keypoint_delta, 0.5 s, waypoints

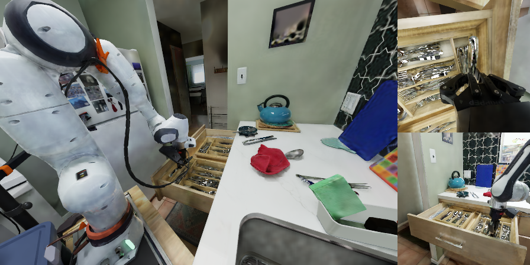R -167 485 591, -18 98 12, -79 -22 58, 16. Camera 396, -4 41 91, 100 10 0

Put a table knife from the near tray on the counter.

R518345492493496509521504494
